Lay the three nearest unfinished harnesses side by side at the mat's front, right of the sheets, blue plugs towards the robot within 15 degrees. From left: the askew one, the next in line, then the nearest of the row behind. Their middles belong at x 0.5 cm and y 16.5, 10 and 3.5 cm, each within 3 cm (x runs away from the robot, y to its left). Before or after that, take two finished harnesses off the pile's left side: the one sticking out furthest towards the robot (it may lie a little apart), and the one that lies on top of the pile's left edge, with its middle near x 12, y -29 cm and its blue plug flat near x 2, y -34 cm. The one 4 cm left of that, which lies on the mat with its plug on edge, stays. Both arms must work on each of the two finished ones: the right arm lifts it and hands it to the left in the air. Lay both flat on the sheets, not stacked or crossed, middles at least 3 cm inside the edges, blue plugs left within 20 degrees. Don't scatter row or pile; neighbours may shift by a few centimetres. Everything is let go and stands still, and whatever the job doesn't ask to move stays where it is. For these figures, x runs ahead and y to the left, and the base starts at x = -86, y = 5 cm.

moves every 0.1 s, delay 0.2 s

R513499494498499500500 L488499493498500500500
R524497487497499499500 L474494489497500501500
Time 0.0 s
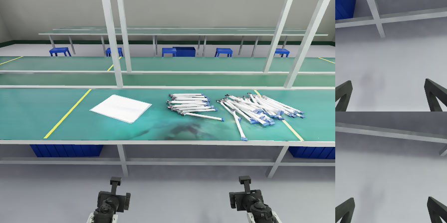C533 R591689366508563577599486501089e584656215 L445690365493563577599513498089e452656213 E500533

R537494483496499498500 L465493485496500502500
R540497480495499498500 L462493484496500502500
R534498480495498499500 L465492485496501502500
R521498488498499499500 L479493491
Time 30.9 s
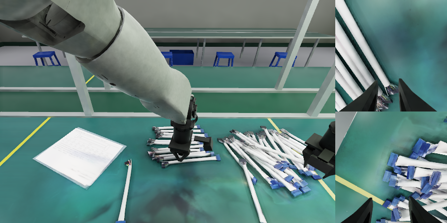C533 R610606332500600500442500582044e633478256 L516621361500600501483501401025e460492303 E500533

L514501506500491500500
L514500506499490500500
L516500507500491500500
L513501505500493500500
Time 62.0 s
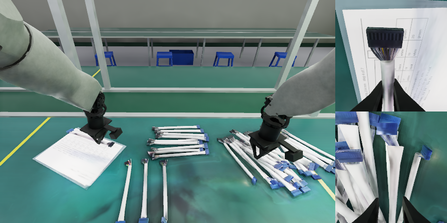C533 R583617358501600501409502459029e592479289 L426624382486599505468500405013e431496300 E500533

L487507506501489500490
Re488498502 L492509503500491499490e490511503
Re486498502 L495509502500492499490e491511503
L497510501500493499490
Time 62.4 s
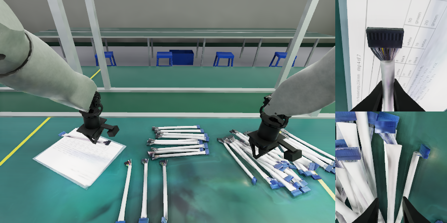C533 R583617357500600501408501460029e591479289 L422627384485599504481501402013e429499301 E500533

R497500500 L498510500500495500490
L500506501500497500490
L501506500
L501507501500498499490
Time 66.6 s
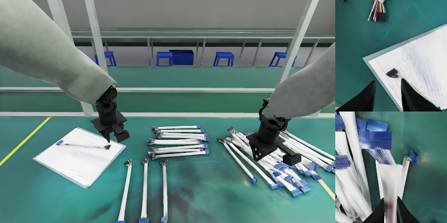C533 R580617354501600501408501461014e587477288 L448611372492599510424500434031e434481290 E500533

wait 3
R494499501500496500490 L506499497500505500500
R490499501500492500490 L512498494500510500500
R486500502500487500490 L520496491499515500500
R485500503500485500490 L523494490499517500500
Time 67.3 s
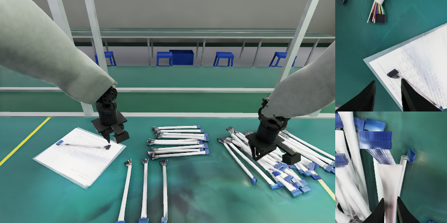C533 R578617354501600500410501457014e586476288 L450611370492599510420500440031e434481289 E500533

R482501503500484500490 L524494489500518500500
R481500505500482500490 L524494488500518499500
R480501504500481500490 L524495487499518499500
R480502504500481500490 L523495488499518500500
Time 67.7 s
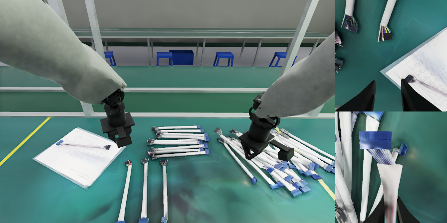C533 R570616355501600500425501433014e584477288 L461608366496599511406500467031e436478287 E500533

R480502504500482500490 L523495489500518500500e494498496
R480502504500482500490 L523495489500518500500e491500496
R481501504500481500490 L524495488499518499505
R480501504500481500490 L521495488499518499505
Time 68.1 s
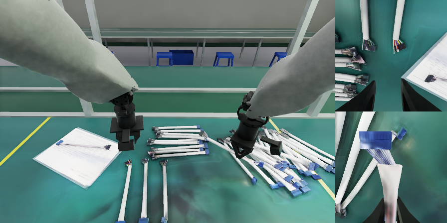C533 R562616356500600500443500418014e581477290 L471606362498599512400499491031e436477286 E500533

R480501504500481500490e497505505 L521497488500518500500
R479502504500481500490e498505505 L523498488500517499500
R480502503500482501490 L524499488499518499500
R482502503500482500490 L523499489499518500500
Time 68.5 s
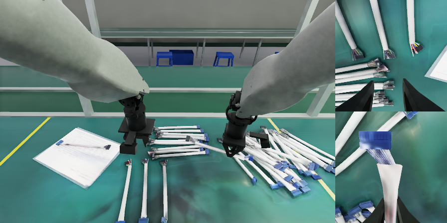C533 R552616357500600500472500404014e578479291 L482605356502599511402499522035e434477285 E500533

R481502504500481500490 L522500489499517500500
R477502504500481500490 L523501487499518500500
R478502503500481500490e497506506 L522503487499518500500
R480501503500481500490e500507506 L522503487499518500500
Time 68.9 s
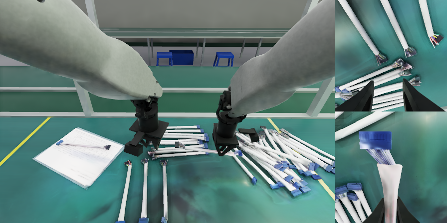C533 R546616359500600501496501400014e575480293 L490603353504599511410499545035e434477286 E500533

R480502503500482501490 L522502488498517500505e509500504
R483502504500482501490 L522502488498517500505e515497503
R482502504500481500490 L518501491500515501500
R478502503500481500490 L517501492500513500500
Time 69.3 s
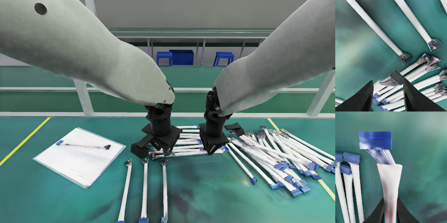C533 R537615360500600501527501404014e572482295 L501604347506600507427500568039e436478287 E500533

R477502503499482500490e494507506 L509501495499506500500e517493498
R481501503499484500490e497508506 L501503499e520490495
R488502503500489501490 L498502502
R493502502500491500490 L506497501
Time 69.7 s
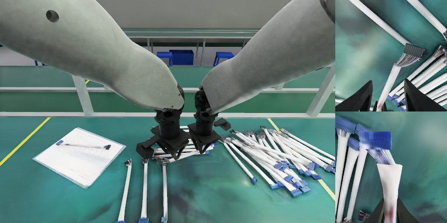C533 R527615361499600500550501413014e568483296 L502605345505600505433500574039e440477287 E500533

R493502502500492500490 L502499501e513492494
R492502501500492500490 Le516491494
R492502501500493500490
R492501501500493500490 L504498500
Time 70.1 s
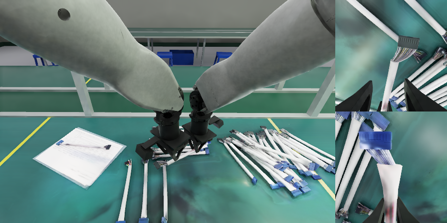C533 R526615362500600501558501419014e567484297 L502605345506600505433500574039e444475286 E500533

R492501501500493500490 L499500500e514493494
R492502501500493500490e501505504 L498501500e518491493
R495502501499496500490e503505504
R498502500 L505499499
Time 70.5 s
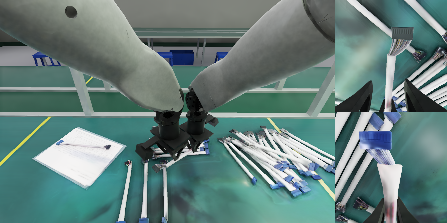C533 R522615362500600501567500426014e566485297 L503604345505600506433499574039e448473285 E500533

R502501501
R502501502 L497501501
R502501501
R502501501
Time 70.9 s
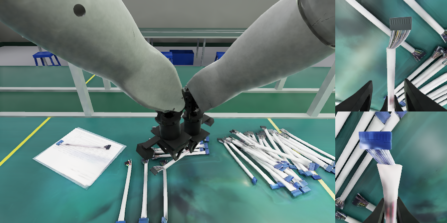C533 R521616362500600500568500426014e566486298 L504604345506600506433500574039e450472284 E500533

hold
hold
hold
hold
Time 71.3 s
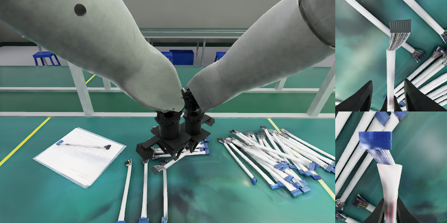C533 R522616362500600500567500426014e566486298 L504604345506600506433500574038e451473285 E500533

hold
L501509502500500499495
L502518504501500499495
L501525503500500500493
L501530501
L501525500
L500519500
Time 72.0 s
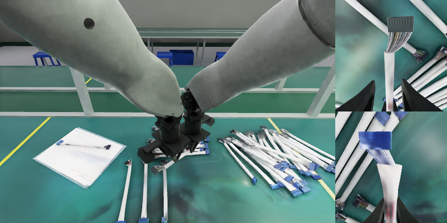C533 R522616362500600500567500426014e566486298 L505611346508600506433500575031e452475288 E500533

L499510499500500500470
L500504500500500500470
L500502500500500500485
L500501500500500501489
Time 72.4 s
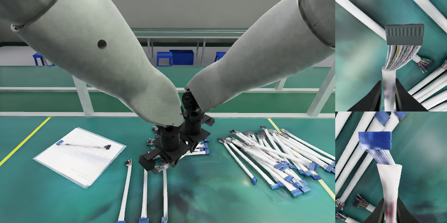C533 R522616362500600500567500426014e566486298 L505616346507600506433500574012e453479291 E500533

L500501500500500500489
L500501499499501500489
R500500500501500500517
R500500500501500500517
R500500500500500500515
hold
